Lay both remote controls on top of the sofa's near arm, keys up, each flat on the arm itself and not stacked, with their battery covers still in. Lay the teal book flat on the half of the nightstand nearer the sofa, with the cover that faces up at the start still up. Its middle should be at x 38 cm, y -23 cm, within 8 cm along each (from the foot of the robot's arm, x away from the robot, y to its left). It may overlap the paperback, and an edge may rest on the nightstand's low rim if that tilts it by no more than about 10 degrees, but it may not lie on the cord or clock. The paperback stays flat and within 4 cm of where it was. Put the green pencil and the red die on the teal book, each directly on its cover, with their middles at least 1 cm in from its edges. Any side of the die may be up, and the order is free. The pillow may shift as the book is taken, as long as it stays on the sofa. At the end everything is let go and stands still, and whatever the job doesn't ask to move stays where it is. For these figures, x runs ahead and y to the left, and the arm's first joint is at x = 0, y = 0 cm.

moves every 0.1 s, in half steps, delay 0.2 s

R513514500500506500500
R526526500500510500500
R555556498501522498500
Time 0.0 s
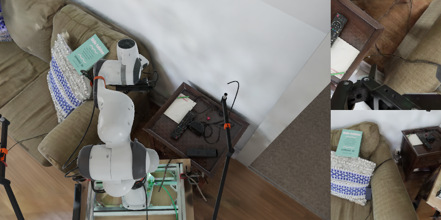C563 R458801423497600493400497502087e459710310

R580580500504532498500
R605606497504542495494
R620620494504548495494
R627626489503552493493
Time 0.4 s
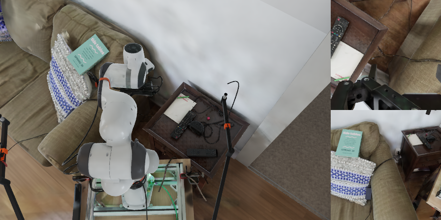C563 R467810423496600495401497515086e459709312

R628628488503552493500
R629628484503554493495
R628626482502554494500
R628626475502556494495
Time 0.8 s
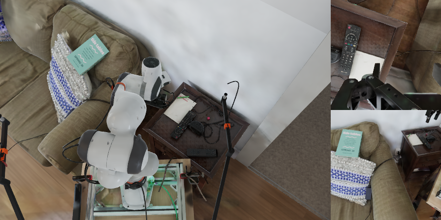C563 R483827421496600498407497536078e459708319

R631626472501556493500
R630626464501558493500
R629624458501560493500
R628620447501562493500
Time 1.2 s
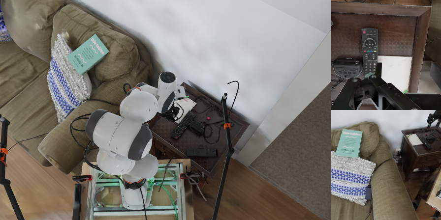C563 R504847416498600501423498564073e464707335

R627616438501564493500
R621608420501566493500
R617598407501566493500
R611586389501568493500
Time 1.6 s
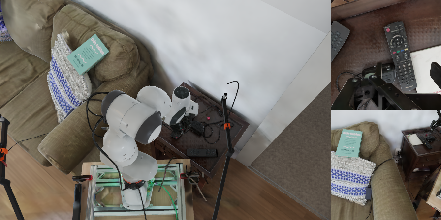C563 R522863406502600503447499584073e473709351

R607576378499566492500
R597566380499560492500
R586560390501554493500
R568546419501540496500
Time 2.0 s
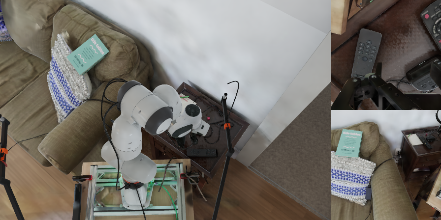C563 R537875388506600501480500598073e483714360

R555536442501530496500
R537522473501516498500
R522514495501508498500
R513506506
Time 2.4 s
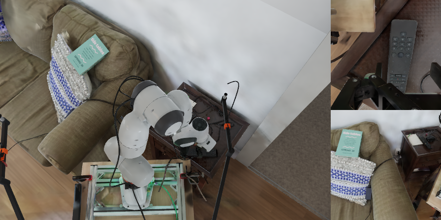C563 R545881376508600499499501600073e492718361

R509504508
R509502505
R507502503
R509502502
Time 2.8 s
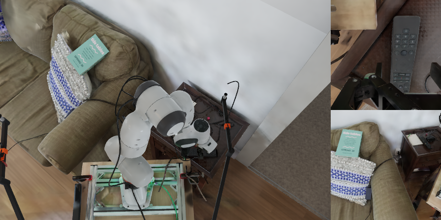C563 R546881376508600499500501600073e494719361

R506502499
R504502498
hold
hold
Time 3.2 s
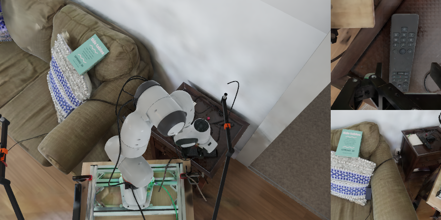C563 R547881376508600500500500600073e494719362

hold
hold
R509518502
R519536502
R526562500
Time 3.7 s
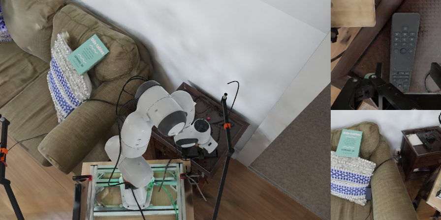C563 R547882377508600500500500600073e496721362

R530584498
R523586498
R516582500
R509560502
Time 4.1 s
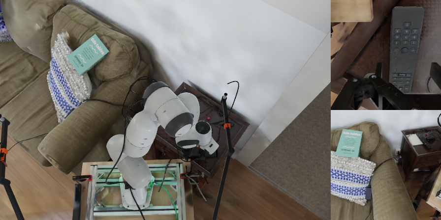C563 R550890376509600500500500600073e503726363

R506540505
R506520505
R505508504
R503500503
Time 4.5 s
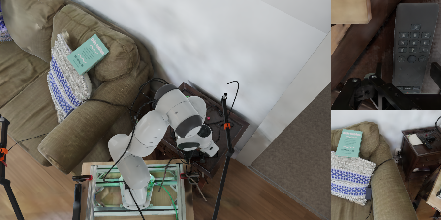C563 R551898376508600500501500600073e511732365

hold
R502498501501500498460
R502498501501500498460
R500498500500500500460
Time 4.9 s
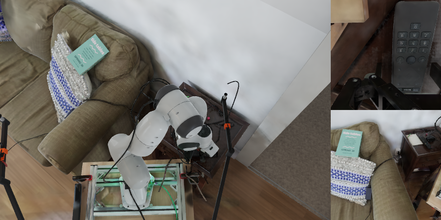C563 R551898377508600500501500600070e511733366

R498500499500500500460
R498500499500500500460
R498500499500500500460
R498500499500500500460
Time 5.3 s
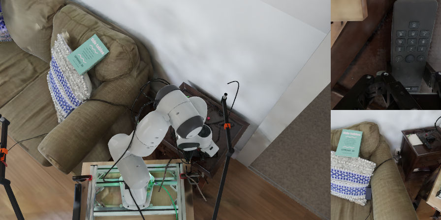C563 R551898377509600500501500600047e511733365

R498480499500500500460
R497462497
R476428501
R455396502
R416382522499496502490
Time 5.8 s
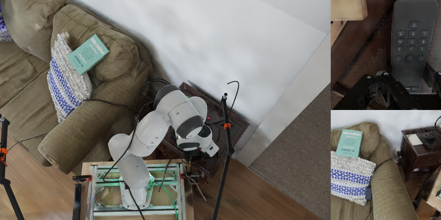C563 R552897377509600500501500600047e508731365

R384378545500494503490
R354396575502490504490
R338416595503486505490
R332434603503484505490
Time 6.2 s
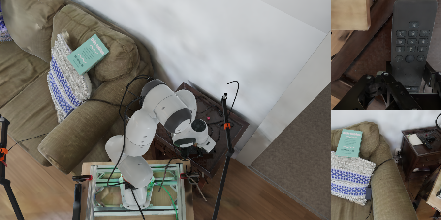C563 R544886380511599499495502600047e496723366

R335444603503484505490
R337450602503484505490
R338452605502482507490
R332452606502482507490e409468444
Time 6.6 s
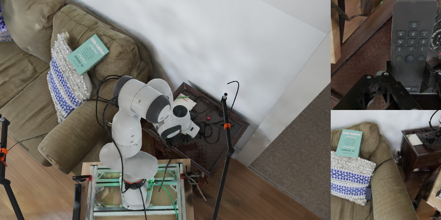C563 R521877397512599500483502598047e474715368

R325454608502480510490e424470441
R312456608502478510490e440474441
R301458609500476510490e453478444
R292462604500476510490
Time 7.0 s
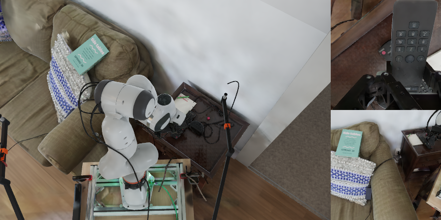C563 R503872411513599502472501596047e461713365

R297466595498478509490
R309472577497480507490
R326476562495480506490
R330478551496480505490
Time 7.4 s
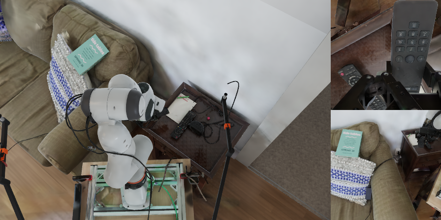C563 R477868426511599505459499591047e453711361

R327482542495480503490
R321486530495480503490
R320492522494480501490
R320498509494480498490
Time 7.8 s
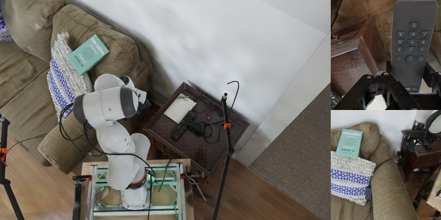C563 R448865435507599507444498583047e446712359

R321504502494482498490
R322508495494482498490
R321510492495482496490
R321510492495482496490
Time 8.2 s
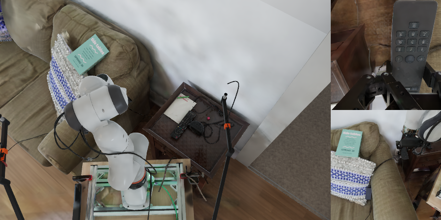C563 R421865436505600508433498574047e437713358

R319510492495482496490e422532501
R335524498495484496490e417542510
R352540501495488496490
R390564512495494496490
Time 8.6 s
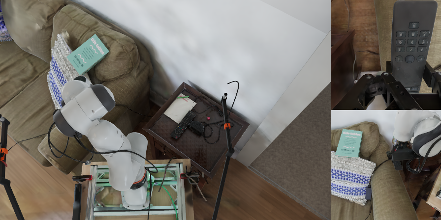C563 R394866434505599509423498564047e426718358

R418582519495498496490
R451580519494500498490
R469568519
R479546516
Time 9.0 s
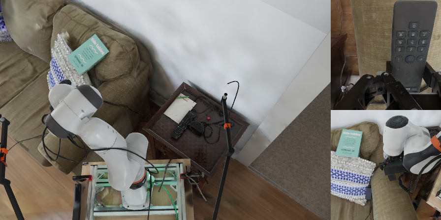C563 R381876434506600508421500561047e416725361

R483526512
R481512508
R481506505
R480504502
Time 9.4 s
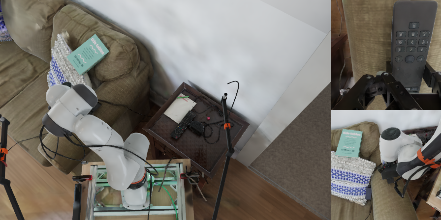C563 R381882436507599507421501561047e411730365

R483502502
R483502502
R483502502
R483502502
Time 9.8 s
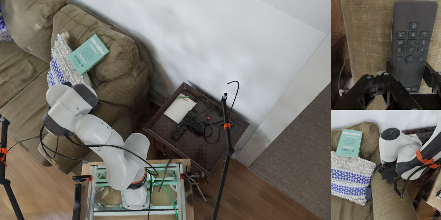C563 R380883436507600507421501561047e411731366

R483502502
R486502501
R490504500
R496504499
R500504497
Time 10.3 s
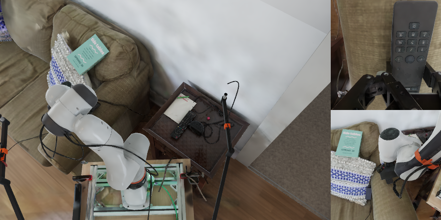C563 R378883436505600507421500561047e411731366

R501504496
R501504496
R501504496
R501504496
R501502496498500499522
R501502496498500499522
R501502496498500499522
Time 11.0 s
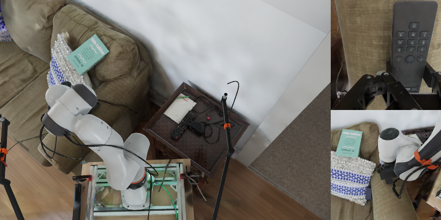C563 R378883436505600507421500561047e410731366

R501500498498500499515
R503476503500502500506
R507454503
R523428500
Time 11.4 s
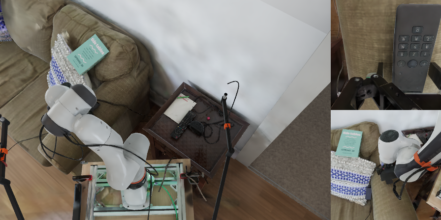C563 R378884436506600507421500561069e410731366

R539402496
R578406489
R612418480
R652440474494498501500
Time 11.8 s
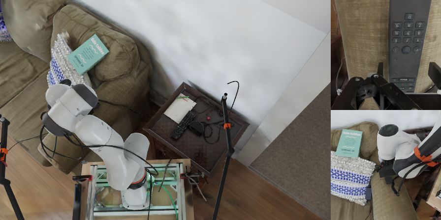C563 R379878439505600508421499562069e412729365

R675456472493496502500
R683462474495496503500
R685464478496496505500
R679466475498494506500
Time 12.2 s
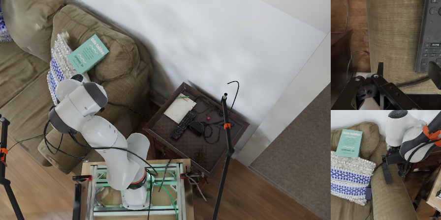C563 R403872440506600505422502563069e424721364

R674468473498494506500
R670474468499494507500
R665478464499494507500
R664484460499494507505
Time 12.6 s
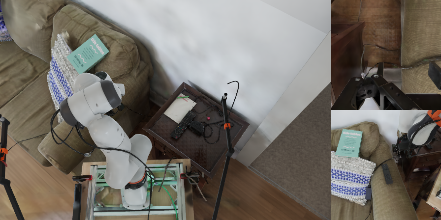C563 R428870440506600503422503562069e434717366

R662488456499496507505
R659494453501496508500
R657498452501496508500
R654504450502496507500
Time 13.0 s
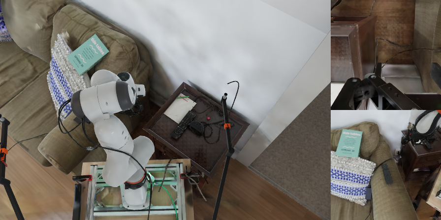C563 R455870437505600501421503561074e445715367

R651508447502496507500
R646514446501496506500
R649520446
R654526447
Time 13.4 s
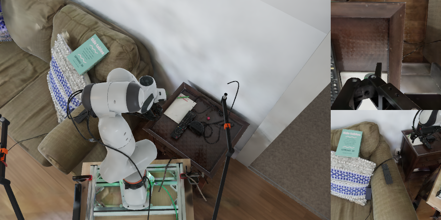C563 R481872431502600501421501561074e454715370

R656530451e572522535
R648530457500496500500e571524537
R638528463
R608522474
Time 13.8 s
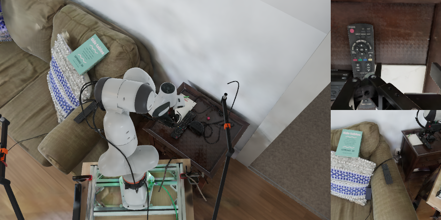C563 R507876421500600500420500560074e465717374

R578518483
R538512495
R510506500
R497502503
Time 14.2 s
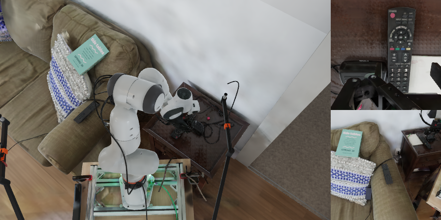C563 R522878417501600501420500560074e472720377

R494498501
R496496499
R497496497
R497496497
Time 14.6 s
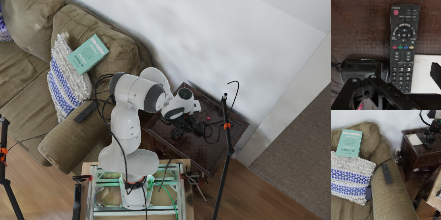C563 R523880417500600500419500559074e473721379

R497496497
R497496497
R498496499
R498496499
R500496497
R500496497
R500496500
R500496500
R500496500
R498496499
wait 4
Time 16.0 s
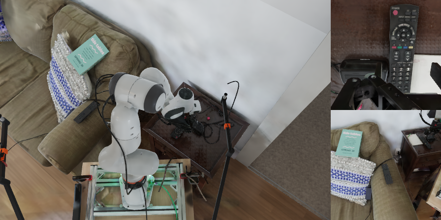C563 R523879418500600501419500559074e473721378

hold
hold
hold
hold
hold
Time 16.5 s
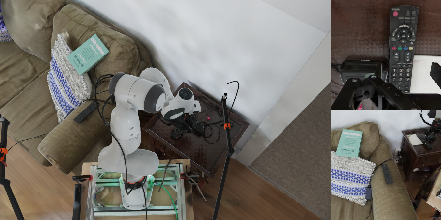C563 R522879417500600501419500559074e473721378

R502514501
R499526502
R499554502498500499500
R499578502
R506590502
R512594507497500495500
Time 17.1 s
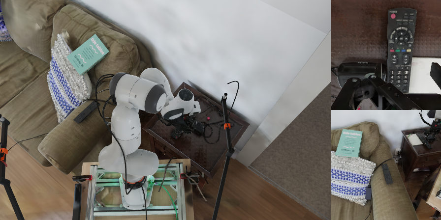C563 R521881417498600502419497559074e474722380

R515586510497500495500
R517576511497500495500
R514562511
R513552513
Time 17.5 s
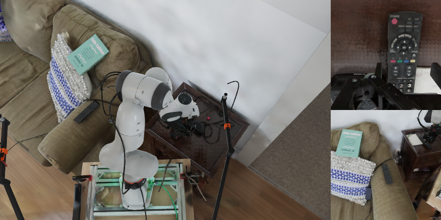C563 R520891416498600500419498559074e479727385

R511540512
R510532510
R510526510
R508524509
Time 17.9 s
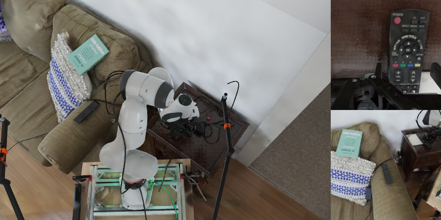C563 R521894416498600499419499559074e481730388

R508524509501502496460
R508524509499502494460
R508522506498500496460
R505518504500500497460
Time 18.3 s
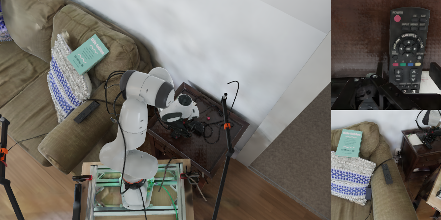C563 R521895417499600500419499559061e481731388

R503510503498500499460
R502510501500500500460
R502510501500500500460
R502510501500500500460
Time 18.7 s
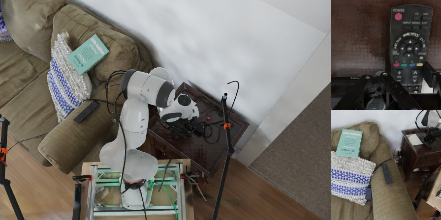C563 R522896417500600500419500559049e482732389

R502510501
R500510500
R500510500
R498490499
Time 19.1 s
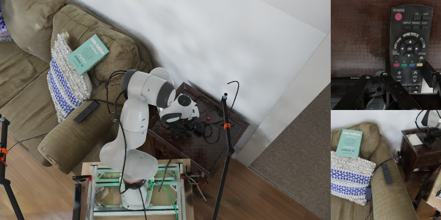C563 R522896417500600500419500559049e482732389

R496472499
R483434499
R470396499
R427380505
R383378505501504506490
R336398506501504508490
